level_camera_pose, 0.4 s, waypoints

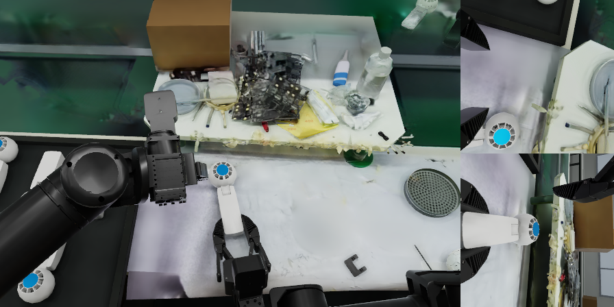R 5 714 287, -19 24 95, 98 0 19, 40. L -106 633 352, -6 90 43, 99 0 15, 69. Camera 743, 0 84 54, 100 0 0
R501679322481524595598500519040 L474658338494590543599500515069

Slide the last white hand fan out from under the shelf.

R501679322481524595598500519000 L492663335493591542598500518070
